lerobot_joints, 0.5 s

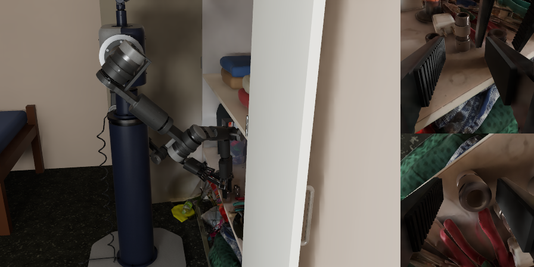R joints 137 -92 13 48 -132 64 -93, 455 -87 41, 9 10 -99, 56 81 14, 48. L joints 91 106 97 45 -128 -24 -24, 430 -12 70, 77 -54 -34, -57 -82 1, 36. Camera 80 -1768 977, 13 93 -34, 99 -14 0
{"right_j1.pos": 137.4, "right_j2.pos": -92.3, "right_j3.pos": 13.4, "right_j4.pos": 48.1, "right_j5.pos": -132.2, "right_j6.pos": 64.5, "right_j7.pos": -93.2, "right_grip.pos": 64, "left_j1.pos": 90.8, "left_j2.pos": 105.9, "left_j3.pos": 97.0, "left_j4.pos": 44.7, "left_j5.pos": -127.8, "left_j6.pos": -24.4, "left_j7.pos": -24.1, "left_grip.pos": 48}

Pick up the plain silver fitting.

{"right_j1.pos": 138.0, "right_j2.pos": -93.8, "right_j3.pos": 13.8, "right_j4.pos": 44.8, "right_j5.pos": -130.8, "right_j6.pos": 64.7, "right_j7.pos": -94.7, "right_grip.pos": 56, "left_j1.pos": 90.9, "left_j2.pos": 105.8, "left_j3.pos": 96.8, "left_j4.pos": 45.0, "left_j5.pos": -127.8, "left_j6.pos": -24.1, "left_j7.pos": -24.0, "left_grip.pos": 51}
